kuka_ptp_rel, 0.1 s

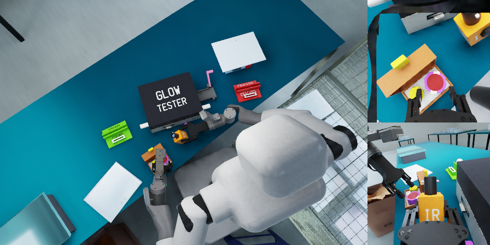R joints 24 20 -72 -60 39 -27 39, 308 126 90, 6 100 -7, 99 -7 -13, 46. L joints 53 31 -9 -127 -14 37 -16, 230 261 54, 51 -25 -82, -43 -90 0, 56. Camera 64 237 1263, 24 -12 -96, -43 -90 1

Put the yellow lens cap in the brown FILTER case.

R: GRIP(30.2)
L: PTP_REL {A1 -0.49, A2 -0.03, A3 0.54, A4 -0.32, A5 0.32, A6 1.41, A7 0.60}
L: GRIP(56.6)
